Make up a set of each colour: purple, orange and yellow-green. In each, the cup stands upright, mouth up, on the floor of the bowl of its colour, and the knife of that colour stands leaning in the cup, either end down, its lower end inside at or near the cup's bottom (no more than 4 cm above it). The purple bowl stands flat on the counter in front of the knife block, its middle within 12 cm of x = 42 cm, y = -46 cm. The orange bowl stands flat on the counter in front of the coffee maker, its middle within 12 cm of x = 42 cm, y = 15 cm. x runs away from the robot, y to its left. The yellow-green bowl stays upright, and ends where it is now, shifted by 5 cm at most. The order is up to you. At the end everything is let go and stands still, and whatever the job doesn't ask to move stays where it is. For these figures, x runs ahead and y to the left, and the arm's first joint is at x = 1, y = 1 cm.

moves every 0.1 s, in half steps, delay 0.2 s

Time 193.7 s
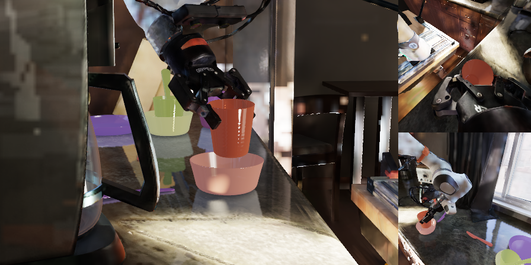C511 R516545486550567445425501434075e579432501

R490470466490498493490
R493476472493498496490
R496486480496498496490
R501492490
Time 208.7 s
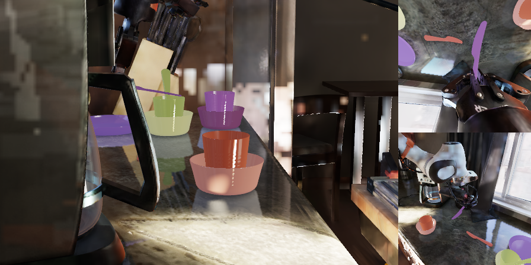C511 R463531525472596497516502401017e592427510

R530452582501526517490
R530452582501528517490
R532456581501528517490
R533458582502528518490
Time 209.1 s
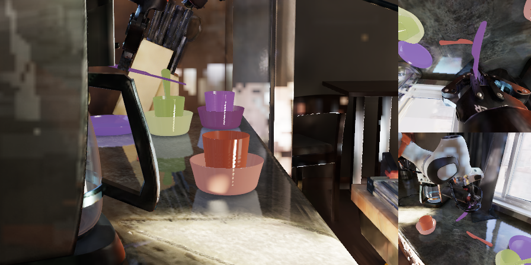C511 R465525538464593502503504400017e598425515

R535458583502530518490
R535460583502530518490
R537464583505532518490
R537466583505532518490
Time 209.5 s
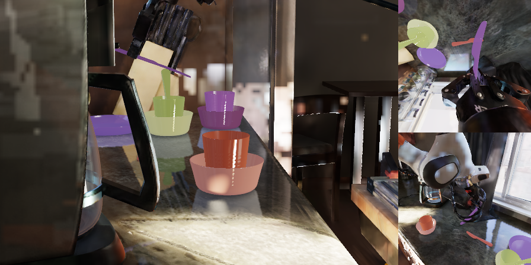C511 R469520552456590509489505401017e605424518

R537468581506532520490
R537470578505534521490
R539470579506534520490
R540474578508536521490
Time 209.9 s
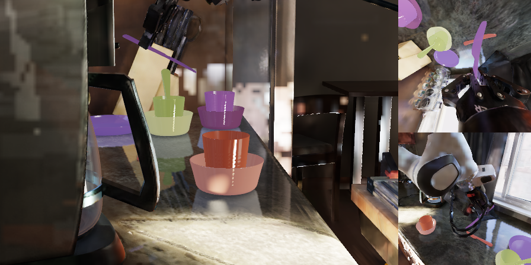C511 R473516567450584520472507404017e610424520

R540476580508536521490
R543480580511538521490
R543482583511538521490
R543484583512540519490
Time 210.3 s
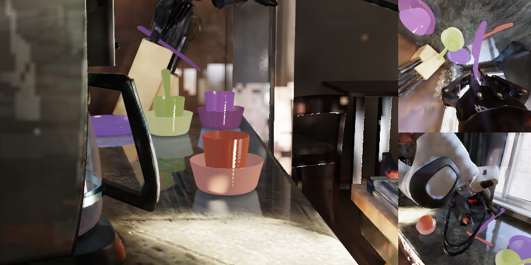C511 R479513580447578533455507411017e612424518

R542488585514540521490
R540492589514542521490
R536494593515542522490
R532492601518544522490
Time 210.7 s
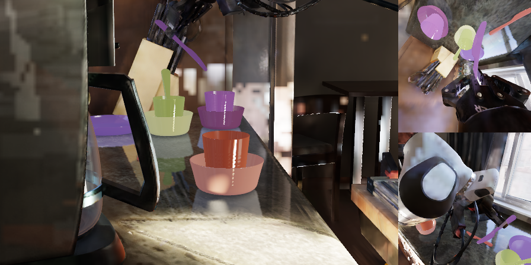C511 R487512592448570549438508422017e612423516

R530492604519546520490
R530492606523548519490
R530490606526548519490
R531490605528548520490
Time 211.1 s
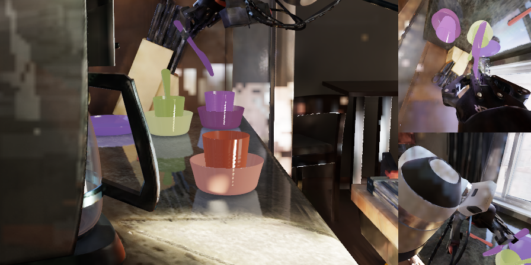C511 R495513604454562564423508437017e611423515

R534490605531548520490
R537490602532548518490
R532492595530544517490
R520490576526534513490
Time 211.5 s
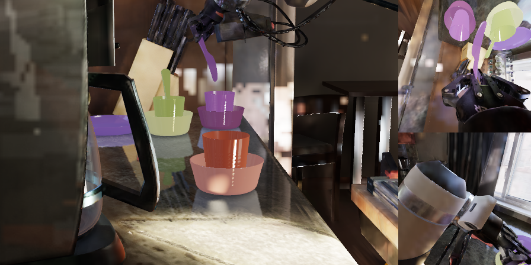C511 R503515617468551580409508459017e607424517

R514488565525528512490
R508484559523524510490
R505482554523522510490
R497482541519516509490
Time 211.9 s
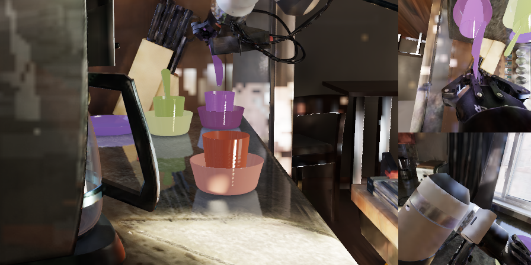C511 R509517626481543588403508475017e603425518

R493482537517512508490
R493480534516510506490
R493478534516510506490
R494480533516512506490
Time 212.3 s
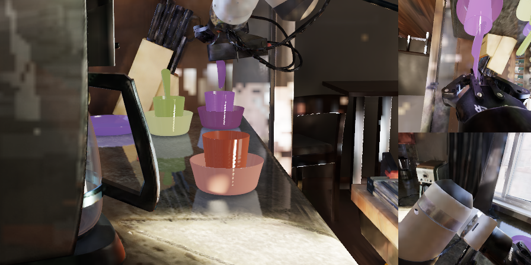C511 R511518630487539591402507483017e601425520

R493480531517512508490
R493482531516512506490
R490482526516508506490
R487480523514506505490
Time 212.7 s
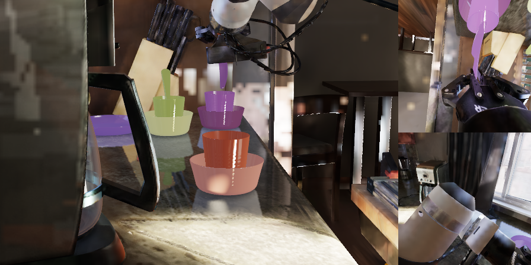C511 R513518632491535593401507488017e599426521

R485478519512504505490
R482476516512502505490
R482476516510502504490
R484476515510502504490
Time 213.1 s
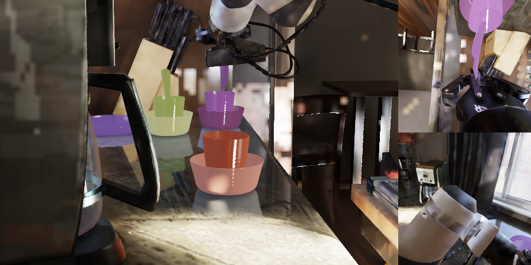C511 R514518633493534594401506490017e597426521

R484480512510500504490
R489488509506500503490
R495496506
R499498504
